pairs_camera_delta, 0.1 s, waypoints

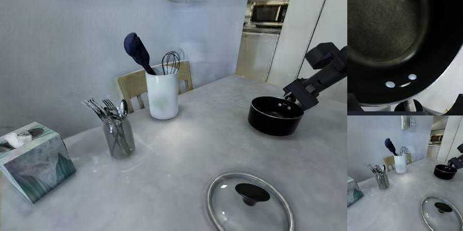R 467 -63 681, -28 48 83, -56 -79 26, 50. Camera 373, -2 -85 -52

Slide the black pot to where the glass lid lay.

position x=+40 y=+10 z=-53 rotation rx=+0.9 ry=+1.3 rz=+7.5 grip=+2
